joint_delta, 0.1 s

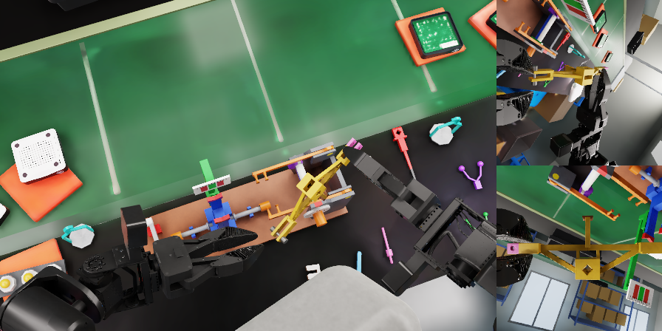R joints -50 -101 109 -157 57 44 -4, 359 -216 299, 87 38 -30, 14 40 90, 14. L joints 0 47 -14 -133 63 50 -35, 272 -13 273, -1 -97 -24, -84 -12 54, 23. Camera 153 38 1142, 28 -9 -96, -32 -95 0

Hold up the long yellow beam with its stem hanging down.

R500500500500500500500486 L495492506490495510511501
